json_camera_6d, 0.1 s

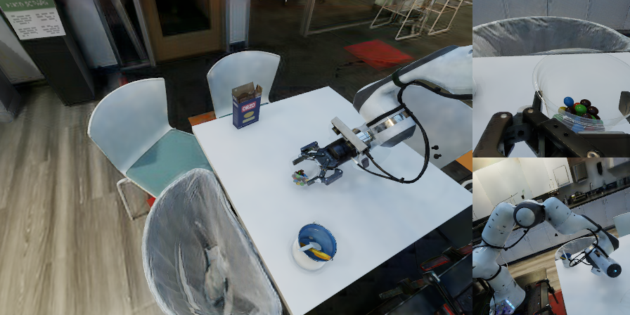R 205 50 731, -88 48 2, -37 -71 60, 82. Camera 662, 2 -65 -76
{"arm": {"position": [0.205, 0.050, 0.731], "rotation": [-0.302, -0.522, -0.798, -0.370, -0.707, 0.603], "gripper": 0.082}}

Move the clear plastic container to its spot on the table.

{"arm": {"position": [0.232, 0.029, 0.755], "rotation": [-0.299, -0.523, -0.798, -0.383, -0.700, 0.603], "gripper": 0.082}}
